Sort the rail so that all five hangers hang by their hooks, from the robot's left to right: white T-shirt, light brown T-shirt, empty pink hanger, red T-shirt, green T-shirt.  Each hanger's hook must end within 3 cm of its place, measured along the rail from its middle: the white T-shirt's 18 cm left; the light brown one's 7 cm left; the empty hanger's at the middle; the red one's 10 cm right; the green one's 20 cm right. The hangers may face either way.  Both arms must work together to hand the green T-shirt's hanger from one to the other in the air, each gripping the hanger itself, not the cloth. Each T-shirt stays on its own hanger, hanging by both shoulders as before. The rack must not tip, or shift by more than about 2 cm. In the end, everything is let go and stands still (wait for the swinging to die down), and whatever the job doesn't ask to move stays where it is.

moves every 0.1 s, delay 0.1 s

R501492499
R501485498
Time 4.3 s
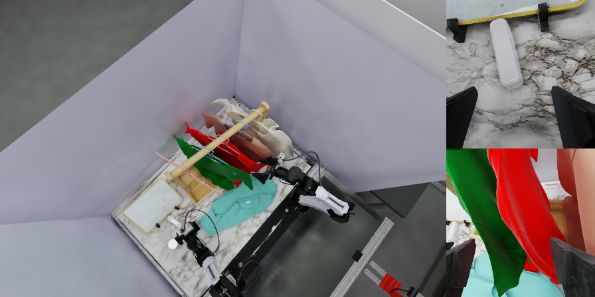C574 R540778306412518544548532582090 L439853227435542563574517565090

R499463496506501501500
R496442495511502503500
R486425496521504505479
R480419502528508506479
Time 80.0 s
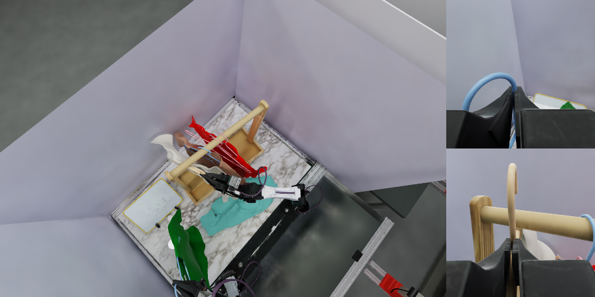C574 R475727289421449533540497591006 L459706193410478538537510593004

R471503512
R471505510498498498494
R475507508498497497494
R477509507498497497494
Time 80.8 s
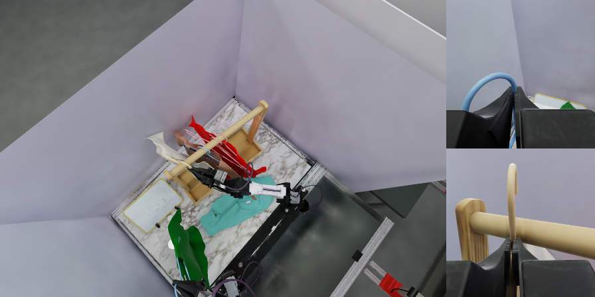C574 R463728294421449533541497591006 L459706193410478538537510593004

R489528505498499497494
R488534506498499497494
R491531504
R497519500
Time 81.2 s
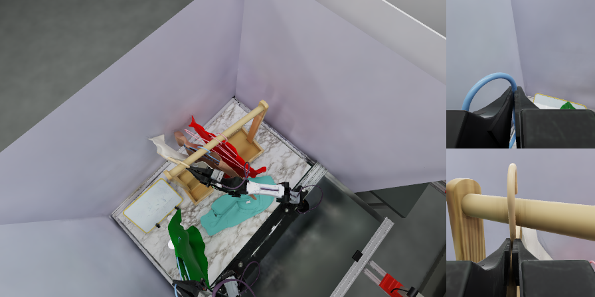C574 R459736296419452534541496591006 L459706193410478538537510593004

R504506498498498503494
R506501498498499503494
R507499499498499502494
R507498499
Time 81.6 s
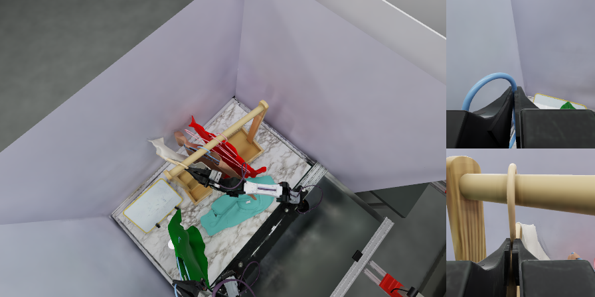C574 R457740296419451533540496591006 L459706193410478538537510593004

R507498499
R507497499
R507497499
R507497500
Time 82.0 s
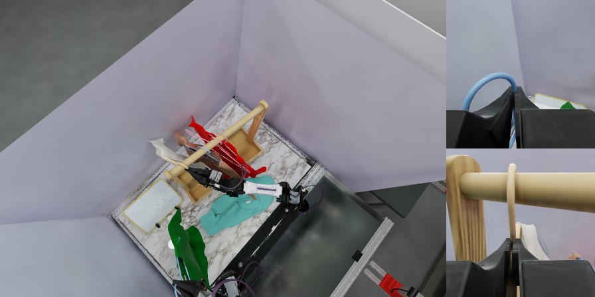C574 R458741296420451533540496592006 L459706193410478538537510593004

R506496500
R505496500
R504495500
R503496500
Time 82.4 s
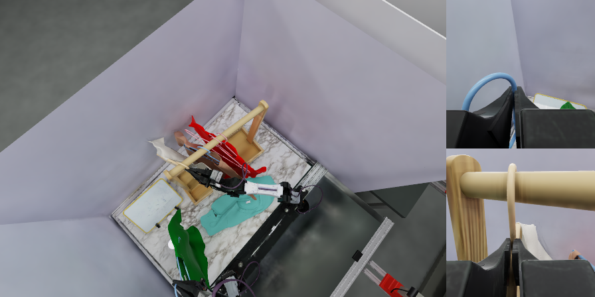C574 R458741296419451533539497592006 L459706193410478538537510593004

R502498500
hold
hold
hold
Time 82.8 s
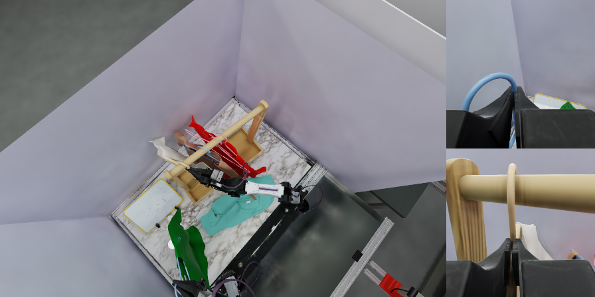C574 R459740296419452534540498592006 L459706193410478538537510593004

hold
R501499499500500500516 L503500502501502500497
R501500499500500500516 L507499503501504501497
R507498496500500500524 L515498506501509502497
R511500492500500500510 L522496508501514503497
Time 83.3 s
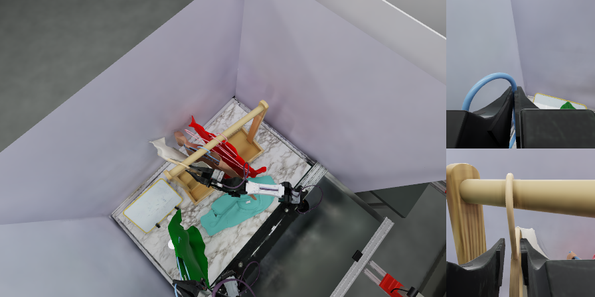C574 R460738296420450534540498592022 L460706194411478539538510592004

R522499478500498498512 L532494511502520504497
R532495467500497497506 L538493513502524504497
R542489448499494496500 L544496516502529504497
R548482436499492496500 L546497518501531505497
